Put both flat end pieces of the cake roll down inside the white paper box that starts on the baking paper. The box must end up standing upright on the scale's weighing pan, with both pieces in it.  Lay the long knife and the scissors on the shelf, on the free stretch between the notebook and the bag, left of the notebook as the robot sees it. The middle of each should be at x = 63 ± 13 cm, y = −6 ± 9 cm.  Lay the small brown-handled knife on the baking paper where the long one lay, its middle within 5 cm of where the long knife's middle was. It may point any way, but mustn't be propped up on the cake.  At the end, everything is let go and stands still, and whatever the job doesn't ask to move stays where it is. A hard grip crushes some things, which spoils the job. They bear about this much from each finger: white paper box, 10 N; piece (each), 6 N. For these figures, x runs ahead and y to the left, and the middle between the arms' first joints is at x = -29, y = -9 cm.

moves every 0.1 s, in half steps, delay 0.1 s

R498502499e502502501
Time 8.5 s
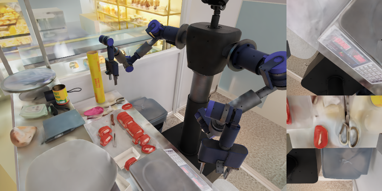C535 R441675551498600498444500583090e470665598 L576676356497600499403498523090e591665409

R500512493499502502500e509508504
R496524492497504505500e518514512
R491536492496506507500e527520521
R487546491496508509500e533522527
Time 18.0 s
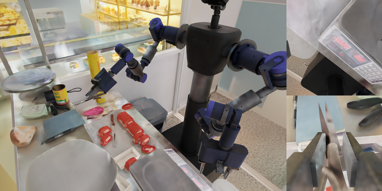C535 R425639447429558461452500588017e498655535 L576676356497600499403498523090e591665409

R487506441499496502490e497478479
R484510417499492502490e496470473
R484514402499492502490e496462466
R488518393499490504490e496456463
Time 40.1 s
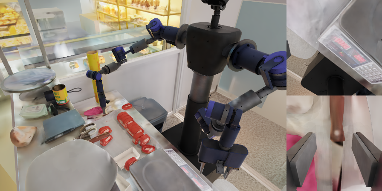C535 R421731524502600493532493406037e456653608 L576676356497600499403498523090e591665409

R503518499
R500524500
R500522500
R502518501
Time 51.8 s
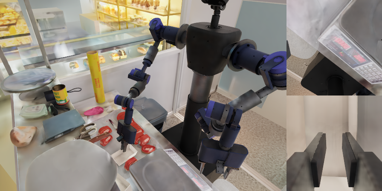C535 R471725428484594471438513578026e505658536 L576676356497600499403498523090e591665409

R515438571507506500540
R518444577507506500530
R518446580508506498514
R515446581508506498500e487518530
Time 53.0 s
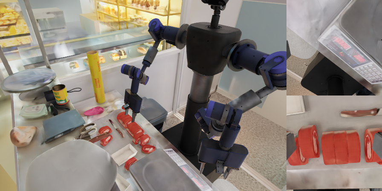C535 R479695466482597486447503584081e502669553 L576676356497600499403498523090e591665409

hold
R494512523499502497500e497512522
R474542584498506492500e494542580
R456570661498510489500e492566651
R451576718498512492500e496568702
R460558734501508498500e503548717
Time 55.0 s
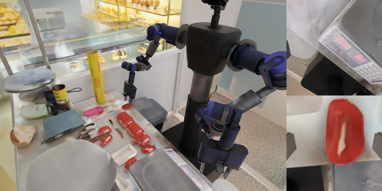C535 R468726549482598490451500587081e510678633 L576676356497600499403498523090e591665409

R501502506
hold
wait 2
R497510501500502500500
R497518501502504501500
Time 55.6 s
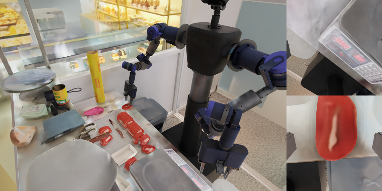C535 R468727551482598489450500587081e512676637 L576676356497600499403498523090e591665409

R497516501502506501500
R498510499
R498510499
R497512501500502500500
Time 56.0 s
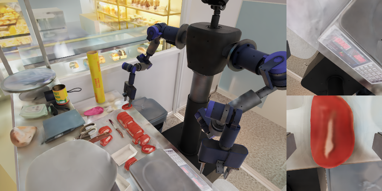C535 R467730552480598491452499588081e512677637 L576676356497600499403498523090e591665409

R497512501
R500512500500502500500
R500510500
R498508499
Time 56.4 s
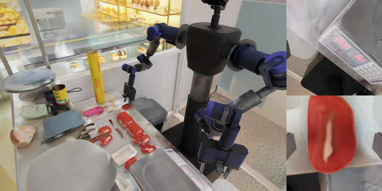C535 R466732552480598491453499588081e513677637 L576676356497600499403498523090e591665409

R498508499
R497508501
R497506501
R500506500
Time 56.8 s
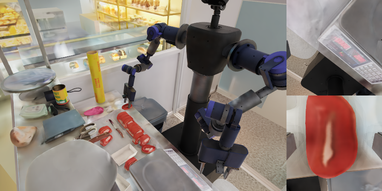C535 R466734552480598491454499589081e513677637 L576676356497600499403498523090e591665409

R500506500e491498503
R500506500e489496502
R501504498
R497504501
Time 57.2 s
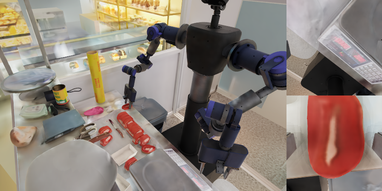C535 R467736551481598491453499588081e513677638 L576676356497600499403498523090e591665409

hold
R500504500
R500504500
R500504500
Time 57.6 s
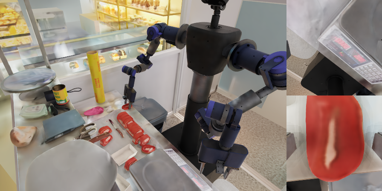C535 R467736551481598491453499588081e513677638 L576676356497600499403498523090e591665409

R498504499
R498504499
R498504499
R500504500
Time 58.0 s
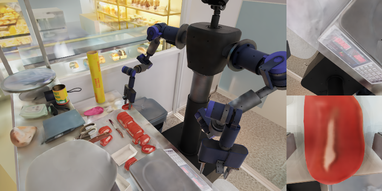C535 R466737551481598491454499589081e513677638 L576676356497600499403498523090e591665409

R500502500500502500469
R500500500500502500469
R500500500500500500487
hold
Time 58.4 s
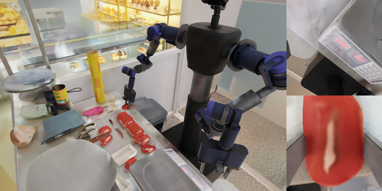C535 R466737552481598491454499589051e513677638 L576676356497600499403498523090e591665409

hold
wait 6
R500476493
R501452484499502497500
R502442451
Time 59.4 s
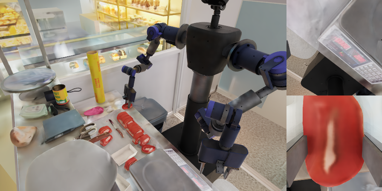C535 R466733551482598492454499589050e511678633 L576676356497600499403498523090e591665409

R502440422
R504438409
R506438410
R505436411
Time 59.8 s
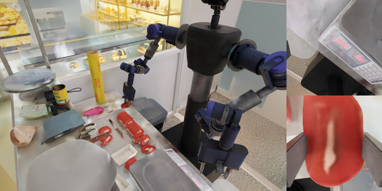C535 R467721536482598492455499589050e505681617 L576676356497600499403498523090e591665409

R505436411
R506438410
R506436410
R505442421
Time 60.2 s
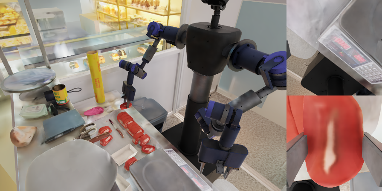C535 R468706515482598492455499589050e498680591 L576676356497600499403498523090e591665409

R504450430
R501474462
R501492488
hold
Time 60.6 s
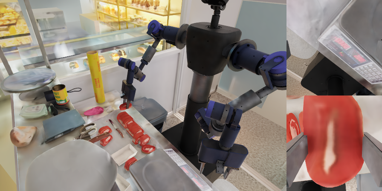C535 R469700505482598491455500589050e496677578 L576676356497600499403498523090e591665409

hold
R499502494e499500497
R497508472500498500500e500496486
R493514442497498501500e501492470
R494518416493498500500e503490456
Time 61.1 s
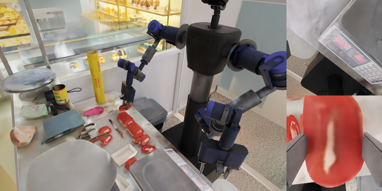C535 R468702501482598491454500589050e495677576 L576676356497600499403498523090e591665409

R494524395493496500500e505484443
R495530378494494501500e506478431
R499532369494492501500e507472425
R503532364493492503500e509468422
